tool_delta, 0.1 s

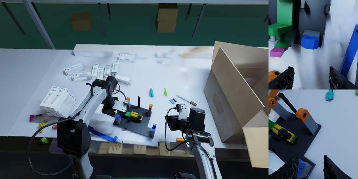R 187 687 348, -40 61 69, 91 34 22, 33. L -128 721 405, 10 99 1, -21 3 -98, 45. Camera 872, -1 78 62, 100 1 0

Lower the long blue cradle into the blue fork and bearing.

R500500500500500500499 L473520505503505510501
